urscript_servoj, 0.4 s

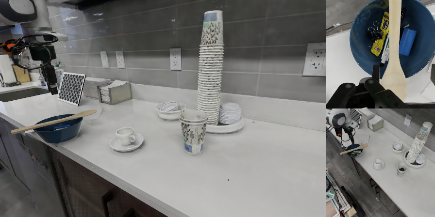R joints 19 -15 4 -137 1 122 38, 422 172 192, 1 1 -100, 26 96 1, 65. Camera 143 -568 332, 75 58 -33, 60 -80 -5
servoj([0.3229, -0.2651, 0.0633, -2.3900, 0.0096, 2.1285, 0.6585])
rq_move(67)

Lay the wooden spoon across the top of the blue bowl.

servoj([0.3211, -0.2579, 0.0639, -2.3862, 0.0119, 2.1285, 0.6532])
